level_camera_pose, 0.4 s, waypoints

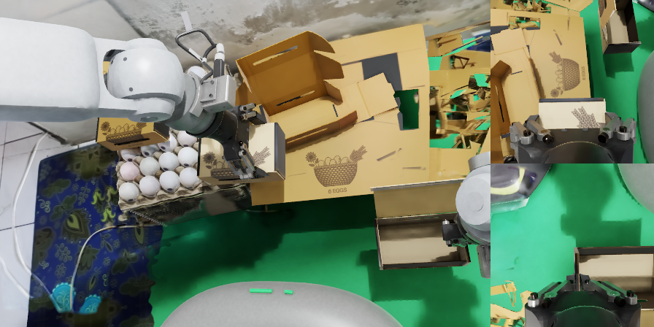R 130 836 134, -1 100 2, -100 -1 -1, 6. L -186 686 288, 27 96 1, -3 2 -100, 87. Camera 1006, -30 89 35, 95 32 0
R533709284499600502400499499006 L454672322527596501497502400087

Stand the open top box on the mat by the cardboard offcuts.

R542725281499600501400499500002 L480686318527596503499503400084
